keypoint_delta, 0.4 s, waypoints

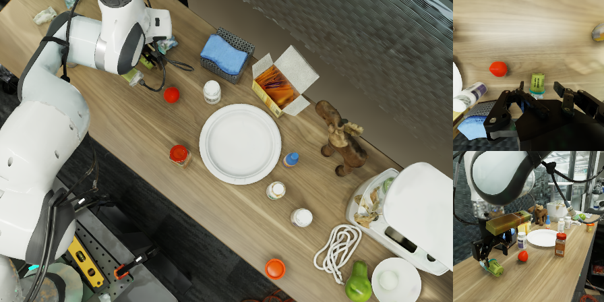R -207 1146 438, -1 100 0, -77 0 64, 73. Camera 1212, 0 99 16, 100 0 0

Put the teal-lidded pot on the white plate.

R498544504501499501502500501
